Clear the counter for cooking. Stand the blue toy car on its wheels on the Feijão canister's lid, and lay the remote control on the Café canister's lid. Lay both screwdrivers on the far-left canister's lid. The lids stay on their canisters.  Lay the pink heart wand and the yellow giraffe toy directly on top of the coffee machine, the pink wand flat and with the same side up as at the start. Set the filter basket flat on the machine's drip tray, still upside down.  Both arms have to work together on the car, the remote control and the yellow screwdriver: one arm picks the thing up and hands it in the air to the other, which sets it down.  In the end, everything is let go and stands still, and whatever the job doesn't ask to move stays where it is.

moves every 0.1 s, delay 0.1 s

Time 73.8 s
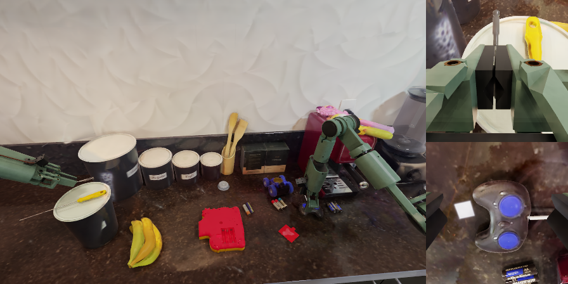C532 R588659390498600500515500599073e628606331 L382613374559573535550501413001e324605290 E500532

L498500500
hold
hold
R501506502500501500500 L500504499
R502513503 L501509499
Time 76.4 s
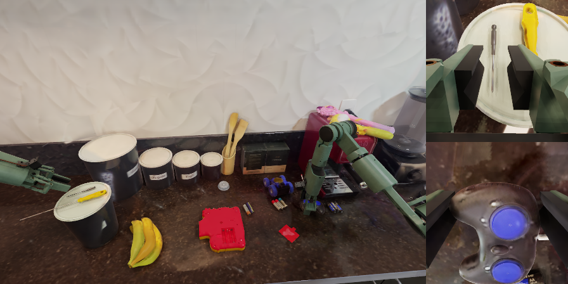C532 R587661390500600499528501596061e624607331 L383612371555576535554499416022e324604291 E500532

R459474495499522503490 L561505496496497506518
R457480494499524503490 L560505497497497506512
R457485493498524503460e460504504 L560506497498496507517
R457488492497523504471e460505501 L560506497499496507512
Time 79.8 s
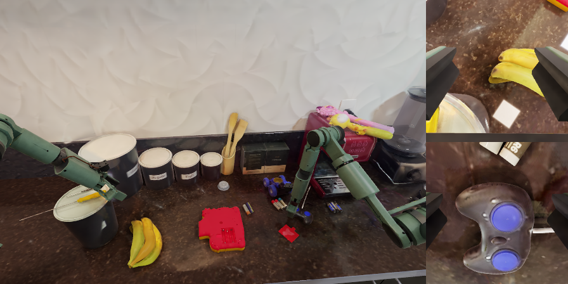C532 R578671388499600499558501581074e615614328 L423618368540586532562500422057e344601316 E500532

R500507499500501500460
R500501500500501500460
R500500500500500500460
R501500500501500500460
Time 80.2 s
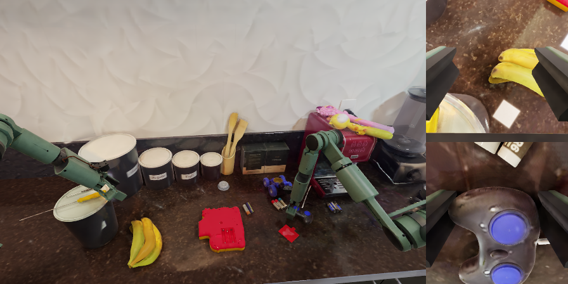C532 R578672389499600500559501581059e615615327 L423618368540586532562500422057e344601316 E500532

R501498500500500500460
R500499500500500500460
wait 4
R500494500 L505501499
R500488500 L510501499
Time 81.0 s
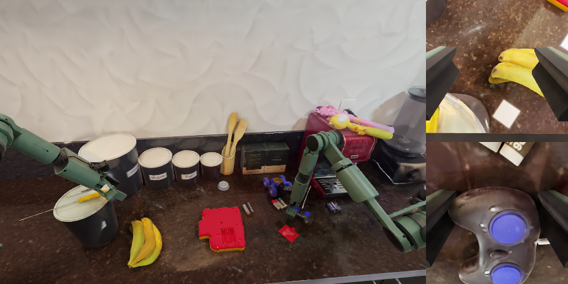C532 R578672388499600500558501581059e615614327 L423618368540586533563500422057e346601317 E500532

R499474500 L519502499501498502500
R497462500500501500490 L529504498501497504500
R475467498499512502490 L540505497501498505508
R454476494499522504490 L548506496502498505508
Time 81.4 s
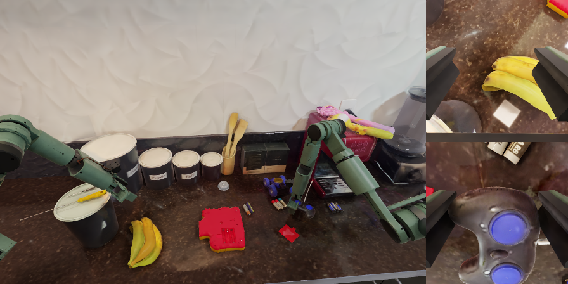C532 R575659388498600499567502575059e610611330 L435620368534588534566504425059e356601323 E500532

R445483491498524505490 L551507495502497506510
R446487491497525506490 L551507495502497506507
R446488492497526506490 L550507495503497506509
R447489492497526506490 L549507495504496506507e562500509
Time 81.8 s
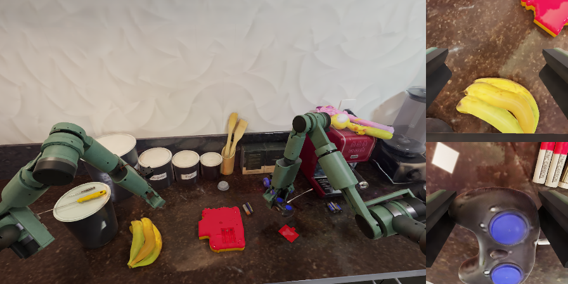C532 R551652384489599498590511542059e594610331 L457624366524589539570512429068e380600332 E500532

R447489491497526506490 L550507495504497506507e562499505
R448489491496526506490 L550508494504497505505
R448491491496525507490 L548508494505496505500
R448492492496526508490 L547508493505496506500
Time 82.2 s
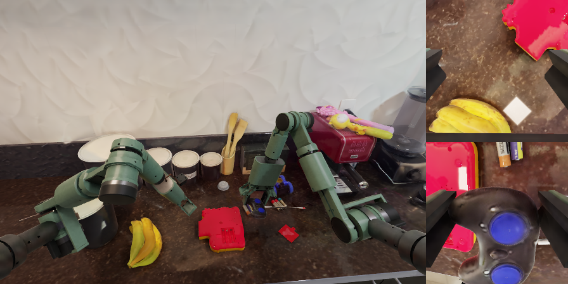C532 R532648380481598498598520506059e580610328 L475627365515588544572521434073e402599334 E500532

R449495492495525509490 L546508493506497506500
R449498492496524510490 L545508494506497505500
R457502493497521510490 L538506494505497504500
R464506493498517510490 L531505495504497503500e531481497
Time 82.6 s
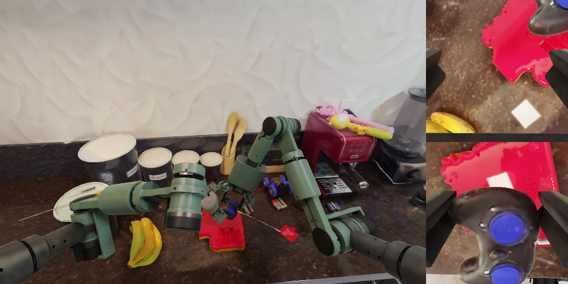C532 R507647376465594502587533464059e566613320 L496631362503585553574533442073e425594332 E500532

R476506495499511508490 L521504497503498502500e518480502
R486504497499506505490e505508495 L512501499
R494502499499503502490e508503502 L505500499
hold
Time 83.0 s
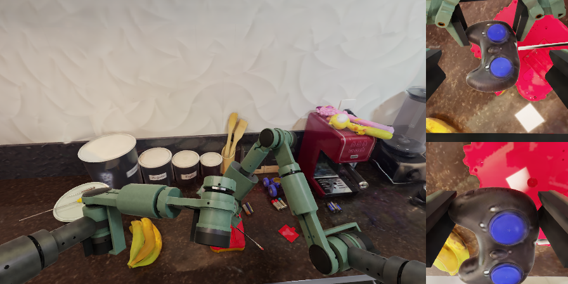C532 R501649375458591505579539453059e564617315 L502632362501583555575536444073e432590332 E500532

hold
hold
L497503500
L494506501500500501500
L492515504
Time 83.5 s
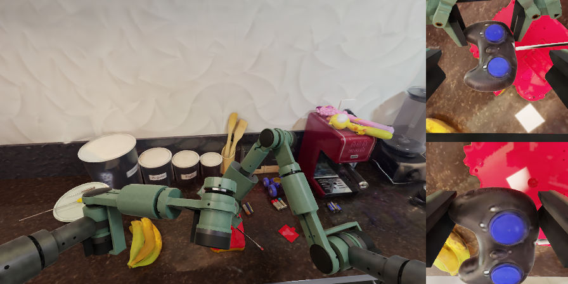C532 R501649375458591505579539453059e564617315 L501633362500583555574537444073e430590332 E500532

L489524506499500501500e483502506
L490525507e484499507
L492523507
L495515505
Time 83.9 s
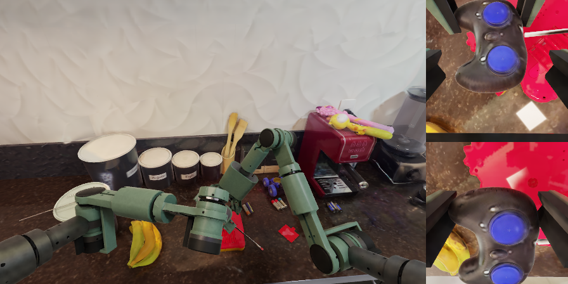C532 R501649375458591505579539453059e564617315 L498643364500584555574537443073e426592333 E500532

L497509502
L499504501500500500460
L500501500500500500460e499495503
L500500500500500500460e499495503
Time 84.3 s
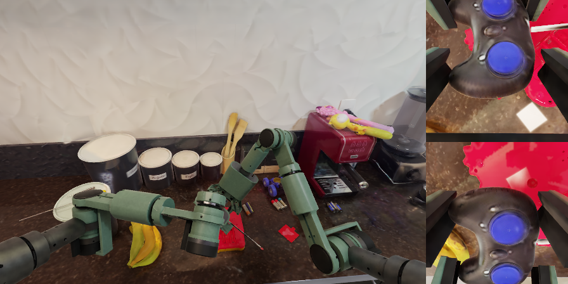C532 R501649375459591505580539454059e564617315 L497646365500584555574537444059e424593333 E500532

L499500500500500500460
L500500500500500500460
L500500500500500500460
hold
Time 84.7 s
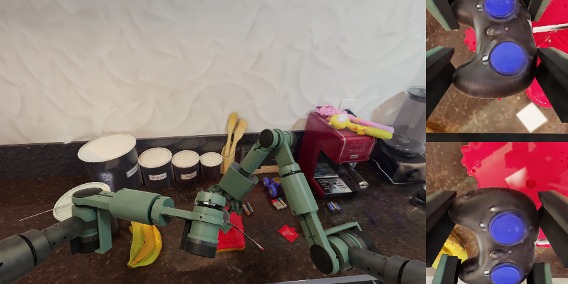C532 R501649375459591505580539454059e564617315 L497645365500584555574537444059e424592334 E500532

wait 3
R500499500500500500518
R500499500500500500518
R500499500500500500516
R500499500501499500507e509500505
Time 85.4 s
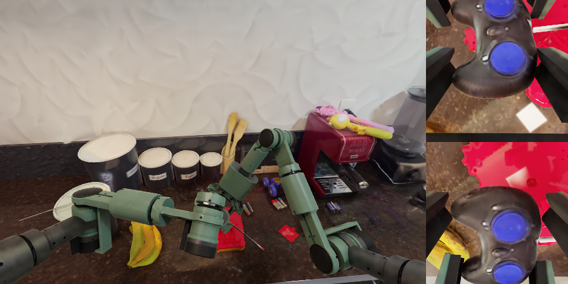C532 R501649375458591505579539452074e565617316 L497646365500584555574537444059e424592334 E500532

R502498503e512499508 Le499491504
R506498506 Le499490505
R510494510 L497498506500500499490
R514491514 L494499508498500498490
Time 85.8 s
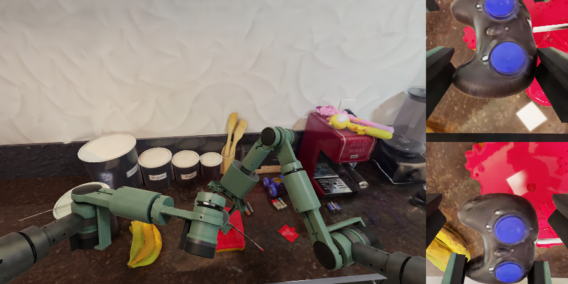C532 R502648377458591505579539453074e568616318 L496646365500584554574537444059e422590335 E500532

R523491519504497498500 L486499517496500496490
R531493522508495497500e527497514 L481498526495499493490
R538496522512494495500e534504509 L474498539495501495490
R542498520515491494500 L471497548495504496490
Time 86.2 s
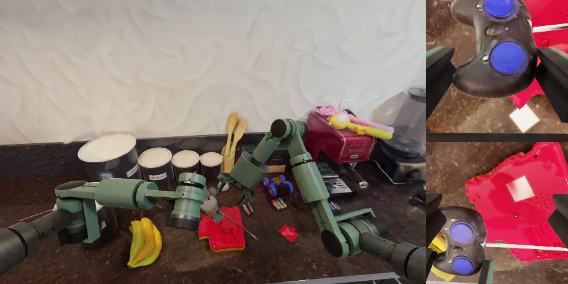C532 R513644386460591511583541461074e575615323 L490645375506586550575529441059e411589338 E500532

R542500519515490493495 L474493553499506499490
R542500519514491492495 L478489556502509501490
R543500519514491492494 L482485556502510500490
R543500519515491492500 L484482556502509500490
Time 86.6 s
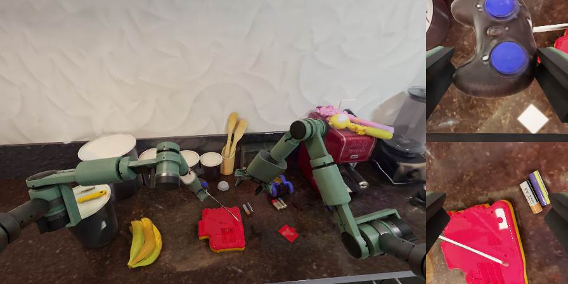C532 R531643395467590527591538484070e590618324 L479643397513587547567528431059e395584342 E500532

R543500518514491491500 L487480555501507496490
R542500517514491490500 L488478555499506493490
R543500517514492489500 L486481551496505490490
R543500516513492489500 L486484546495504488490
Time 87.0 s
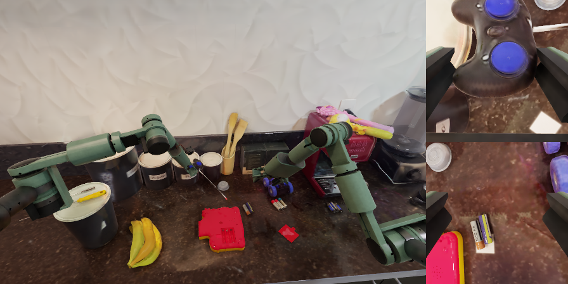C532 R550643404475586544596526505068e606621321 L472635421524586545558525423059e387577344 E500532

R540500516512492490500 L484488541494504487490
R538500515512493490500 L483490538494504486490
R531500511510495491500 L484491533495502487490
R524501507507496493500 L486491527496501488490
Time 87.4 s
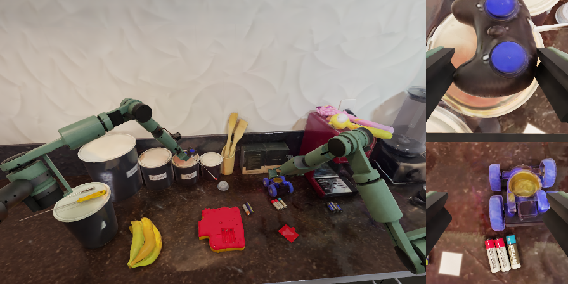C532 R566642412482580558598509519068e620623317 L463632439542583536555509417059e385573345 E500532

R515501504504497495500 L492492518498501491490
R509502502502498497500 L496492512499500494490
R503502500 L500492506500500497490
R499502498 L502492503
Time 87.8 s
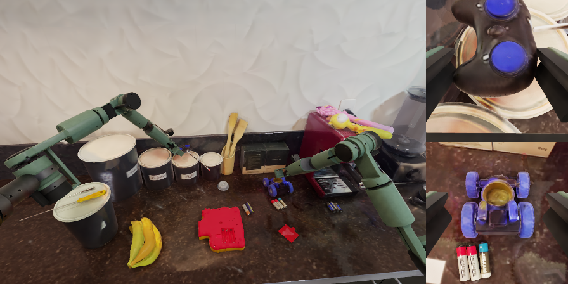C532 R573642414485577562597501523068e626623315 L458632445551580533553501415059e388571346 E500532

R498501498 L502493503
R498501498 L502494503
L502493502
L501496501
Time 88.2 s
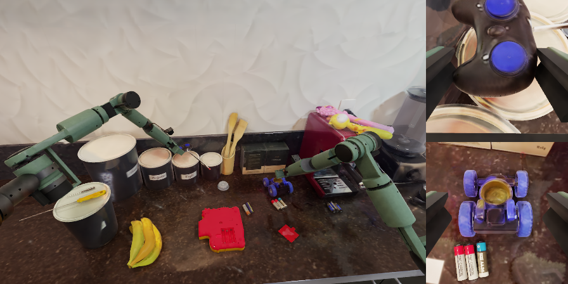C532 R573642414485577562597500523068e626623315 L459630446552579533553500415059e389570346 E500532

L501498501
hold
hold
hold
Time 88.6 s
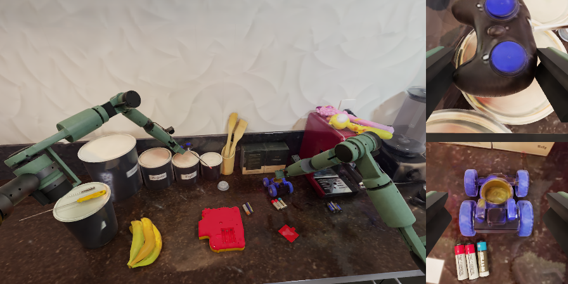C532 R573642414485577562597500523068e627623315 L460630446552579533553500415059e389570346 E500532

hold
R500504502 L500502500
R499509504 L501505500
R498517507 L502512500
R498524509500501501500 L502517501
R498525508 L502518500499499500490
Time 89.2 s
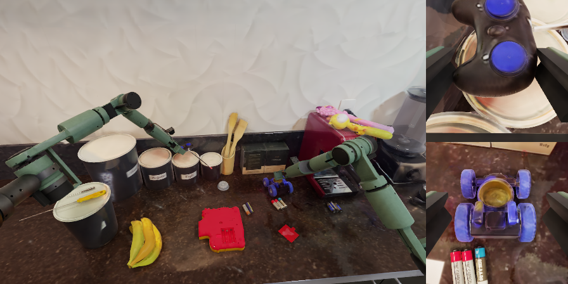C532 R572647416485576563597501523068e627624313 L460632447552578534554501416059e389571346 E500532

R498522506 L502517500
R499514504 L501512500
R500508503 L500507499
R500504501500500500460 L500504500500500500514
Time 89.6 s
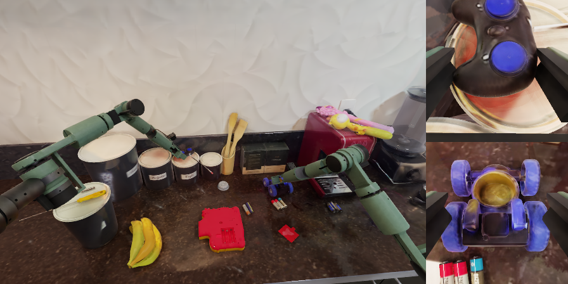C532 R572655419485576563598502522068e626626311 L461638447552579534554500416059e392573345 E500532

R499501500500500500460 L500501500500500500512
R500500500500500499460 L500500500500500500511
R500500500500500500460 L499501500500500500506
R500500500500499500460
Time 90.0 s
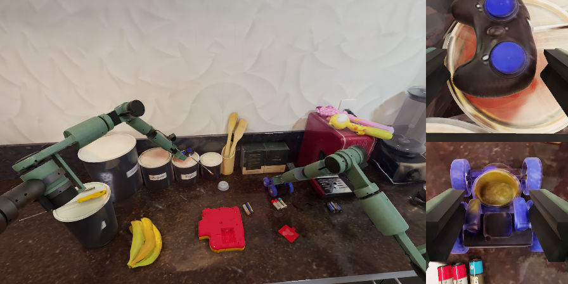C532 R572655419485576563598501522048e625626311 L461639447552579534554500416068e392574345 E500532

R500500500500499500460
hold
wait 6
R500494500 L499493499
R500488500 L497488498
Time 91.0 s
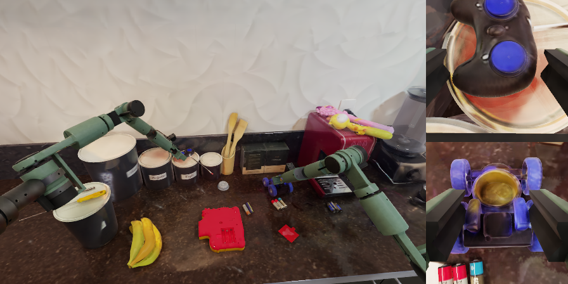C532 R571655419484577562597501523048e625626312 L461638446552579533554500416068e390573345 E500532

R495476497500497499490 L493475493
R488466494500494499490 L491464489500502500500
R472468486500484500490 L505476472500507500500
R457473477499476499490 L523490454500511500500
